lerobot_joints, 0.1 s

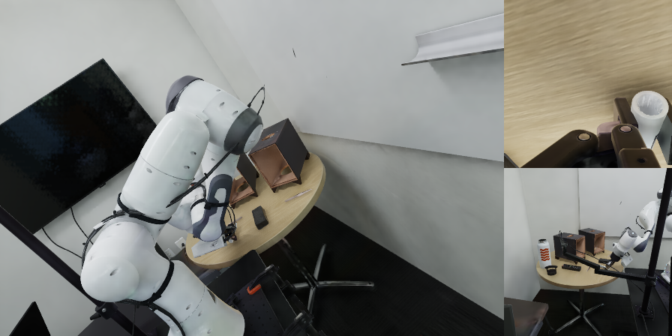R joints -7 64 62 -148 -135 129 98, 442 -114 20, 43 -21 -88, 45 89 0, 19. Camera -583 -255 579, 94 -8 -34, -26 -80 -54
{"j1.pos": -7.0, "j2.pos": 64.2, "j3.pos": 62.2, "j4.pos": -148.5, "j5.pos": -135.5, "j6.pos": 128.9, "j7.pos": 97.9, "grip.pos": 21}

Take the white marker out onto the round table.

{"j1.pos": -7.0, "j2.pos": 64.2, "j3.pos": 62.2, "j4.pos": -148.5, "j5.pos": -135.5, "j6.pos": 128.9, "j7.pos": 97.9, "grip.pos": 5}
